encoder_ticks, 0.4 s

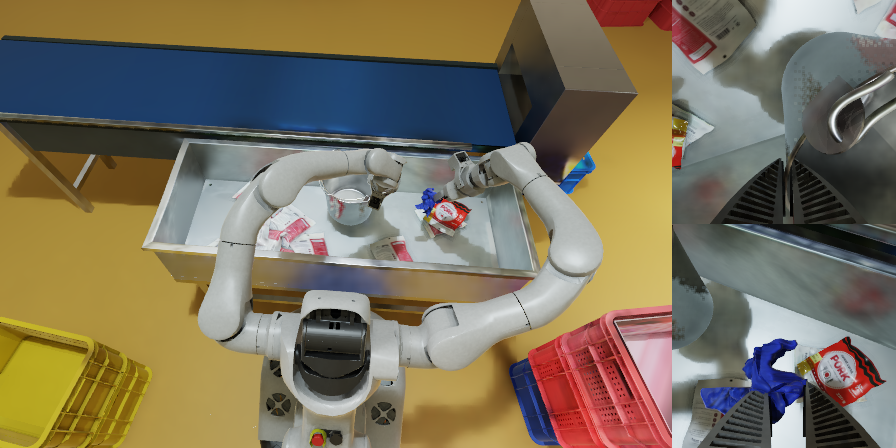R joints 96 -61 -145 -96 110 -62 4, 569 -326 283, 37 16 -92, 40 -92 0, 33. L joints -72 -4 121 -74 8 -28 -54, 608 -117 260, 51 -2 -86, 27 95 14, 6. Camera -193 -10 1285, 53 3 -85, 8 -100 1
3145,1358,397,959,3301,1347,2093,33,1232,2000,3430,1207,2135,1729,1431,6

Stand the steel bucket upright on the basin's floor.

3164,1375,364,958,3311,1366,2103,0,1294,1926,3392,1324,2192,1666,1444,0
